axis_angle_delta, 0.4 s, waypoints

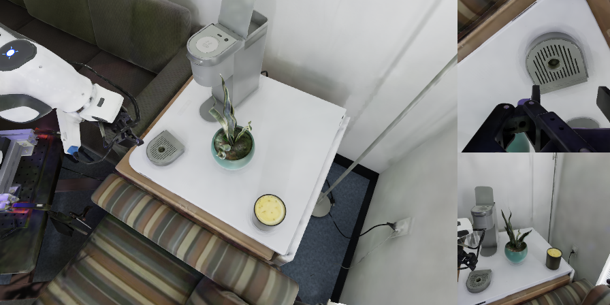R 472 41 155, 28 10 -96, -33 94 0, 63. Camera 712 -356 778, 4 45 -89, 100 -8 0

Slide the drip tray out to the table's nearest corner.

position: -0.2 -0.2 0.3; rotation: 0.72 0.32 -0.61 0.3; gripper: 8.8
